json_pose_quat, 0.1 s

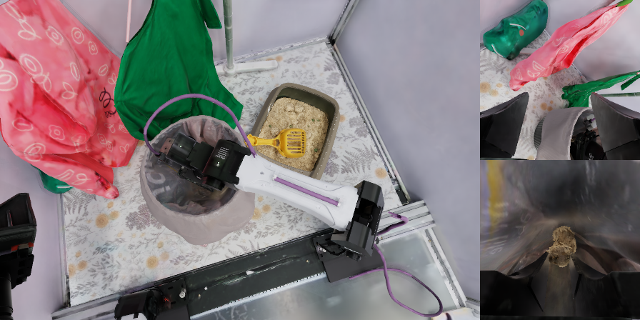R 290 52 148, 24 33 -91, 78 -62 -2, 27. L 241 334 415, 89 35 -30, 46 -65 61, 87. Camera 144 -1 767, 26 -7 -96, -27 -96 0
{"right": {"position": [0.290, 0.052, 0.148], "rotation": [0.098, -0.881, -0.425, -0.184], "gripper": 0.027}, "left": {"position": [0.241, 0.334, 0.415], "rotation": [0.093, 0.693, 0.409, 0.586], "gripper": 0.087}}

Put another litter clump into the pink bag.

{"right": {"position": [0.296, 0.060, 0.167], "rotation": [0.108, -0.875, -0.419, -0.219], "gripper": 0.021}}
